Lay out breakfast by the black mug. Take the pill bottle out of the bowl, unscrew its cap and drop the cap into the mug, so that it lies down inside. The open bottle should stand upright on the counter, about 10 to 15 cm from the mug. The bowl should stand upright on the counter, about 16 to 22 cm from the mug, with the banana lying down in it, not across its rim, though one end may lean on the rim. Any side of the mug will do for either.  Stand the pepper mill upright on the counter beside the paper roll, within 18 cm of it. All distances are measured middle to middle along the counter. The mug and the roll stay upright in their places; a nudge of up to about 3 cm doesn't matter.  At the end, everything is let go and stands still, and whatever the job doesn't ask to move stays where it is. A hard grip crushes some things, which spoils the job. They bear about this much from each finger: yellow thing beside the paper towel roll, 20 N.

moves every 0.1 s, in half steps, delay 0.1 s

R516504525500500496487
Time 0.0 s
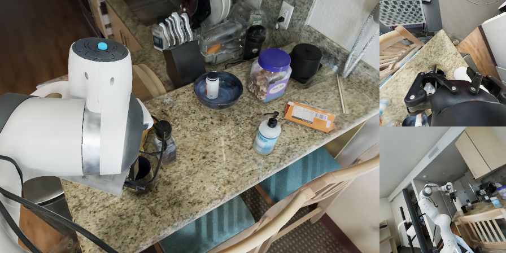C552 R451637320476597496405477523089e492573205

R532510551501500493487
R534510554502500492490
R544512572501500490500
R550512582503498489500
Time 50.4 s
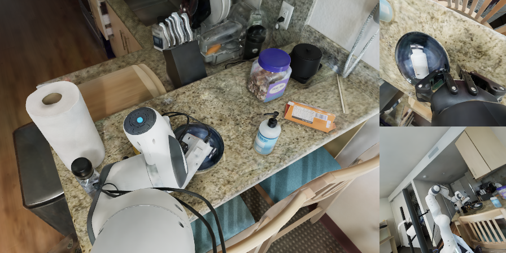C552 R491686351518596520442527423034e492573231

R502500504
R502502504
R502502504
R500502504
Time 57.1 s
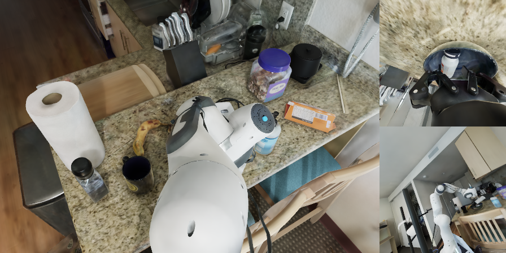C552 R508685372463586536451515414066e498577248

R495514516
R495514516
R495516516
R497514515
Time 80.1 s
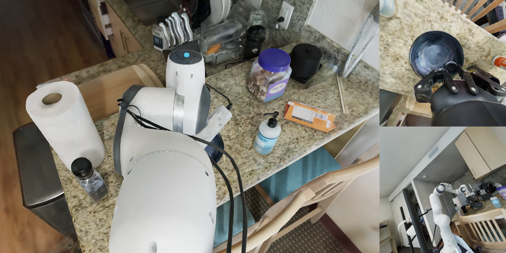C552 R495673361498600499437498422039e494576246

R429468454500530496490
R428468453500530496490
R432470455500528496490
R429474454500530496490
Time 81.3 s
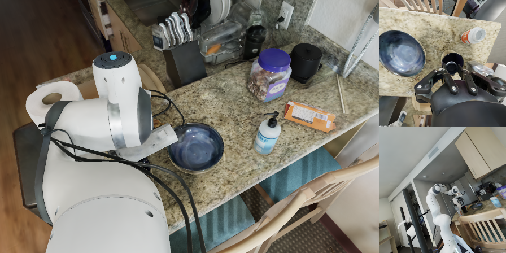C552 R464664346498600498415497447039e490573232

R491516496505510497490
R497518499505508497490
R499524503505508497490
R497526504505508497490
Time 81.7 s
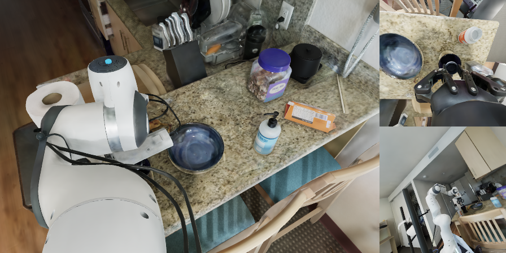C552 R462666344499600497414497449039e490573232

R497526506505508497490
R497524506506508499490
R496520509506506499490
R497516511506506499490
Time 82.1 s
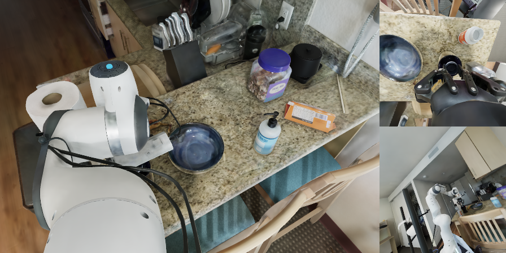C552 R462668344499600497413497450039e490573232

R497512511505506497490
R497510511505506497490
R497510511505506497490
R497510511505506497490
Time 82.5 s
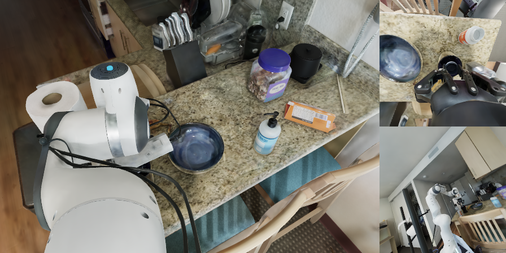C552 R462668344499600497413497451039e490573232

R498510508505504497490
R501508506
R505504504
R506502503
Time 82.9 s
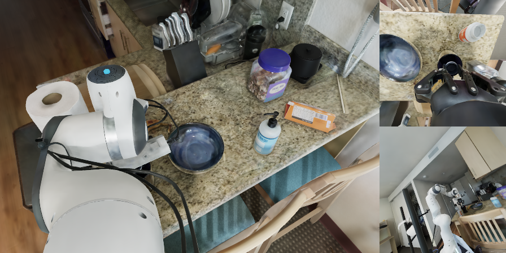C552 R461670344499600499412499453039e490573232

R504500503
hold
hold
hold
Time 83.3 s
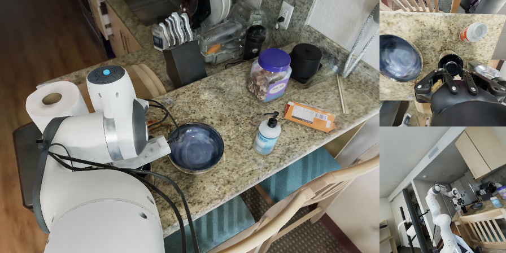C552 R462670345500600500412500453039e490573232

hold
R500500500498500501517
R500500500498500501517
R500500500500500500517
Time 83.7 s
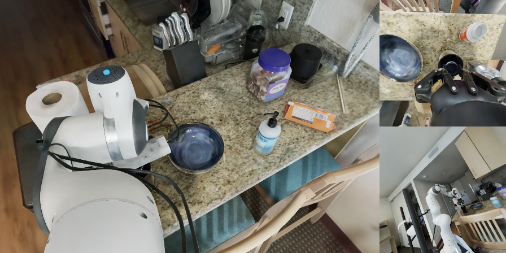C552 R462670345500600500412500453042e490573232

R500498500500500500511
hold
hold
hold
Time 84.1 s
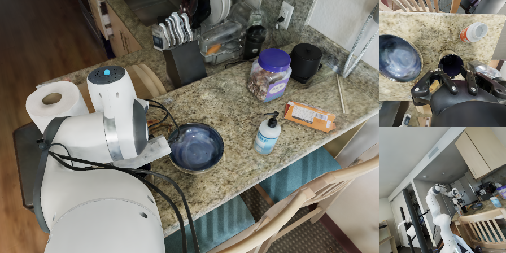C552 R462670345500600500412500453056e490573232

hold
hold
hold
hold
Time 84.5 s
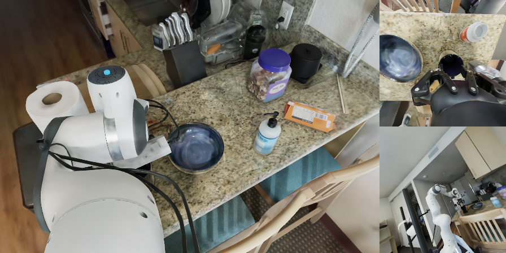C552 R462670345500600500412500453056e490573232

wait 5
R498480517501506502500
R496462534504512503500
R492468561506522503500
R491484580508528502500
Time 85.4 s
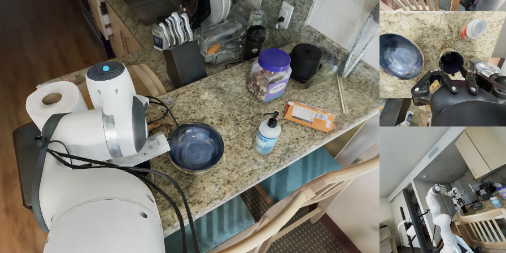C552 R462667348499600502410500456056e490573232

R492504589506532503500
R491520601508534502500
R492530610508534502500
R492530607510532501500
